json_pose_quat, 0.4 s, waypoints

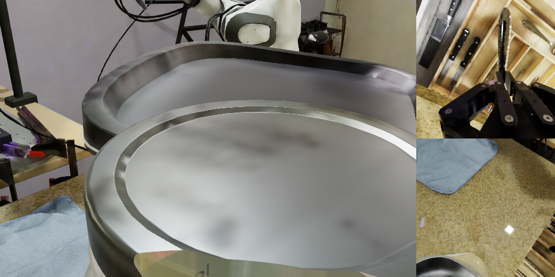R 509 568 56, 2 1 -100, 86 52 2, 11. Camera 1087 -305 530, -62 66 -42, 73 68 0
{"arm": {"position": [0.509, 0.568, 0.056], "rotation": [0.005, 0.492, 0.871, 0.009], "gripper": 0.011}}

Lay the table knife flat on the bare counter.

{"arm": {"position": [0.492, 0.396, 0.060], "rotation": [-0.002, 0.197, 0.980, -0.001], "gripper": 0.000}}
